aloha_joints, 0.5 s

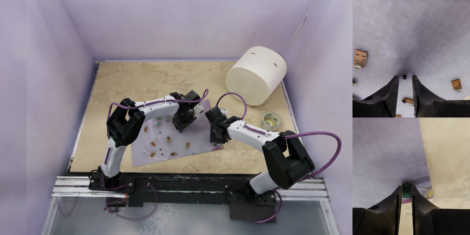R joints 35 88 46 -30 11 33, 237 -158 23, 34 0 -94, 0 -100 -1, 13. L joints -45 122 90 -47 0 1, 292 19 18, 12 -12 -99, -71 -70 0, 19. Camera -139 -23 915, 48 7 -87, 8 -100 -3
[-0.778, 2.129, 1.570, -0.823, -0.008, 0.011, 0.22, 0.606, 1.539, 0.797, -0.520, 0.200, 0.578, 0.15]

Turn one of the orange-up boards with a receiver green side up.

[-0.778, 2.129, 1.570, -0.826, -0.008, 0.009, 0.15, 0.607, 1.544, 0.801, -0.518, 0.198, 0.570, 0.29]
